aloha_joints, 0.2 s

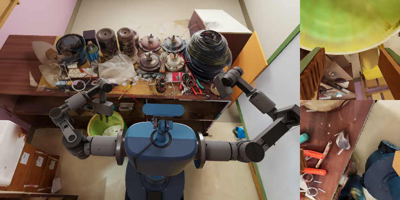R joints 24 39 -95 -86 -92 -67, 432 -384 113, 16 2 -99, -92 -36 -16, 68. L joints -4 45 -90 -106 108 -28, 255 379 -22, -51 5 -86, -31 -94 13, 40. Camera -191 41 1131, 47 2 -88, 4 -100 0
[-0.074, 0.791, -1.577, -1.842, 1.890, -0.490, 0.59, 0.427, 0.683, -1.652, -1.507, -1.601, -1.167, 1.00]

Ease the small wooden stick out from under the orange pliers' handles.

[-0.074, 0.791, -1.577, -1.842, 1.890, -0.490, 0.59, 0.356, 0.842, -1.465, -1.508, -1.594, -0.964, 1.00]
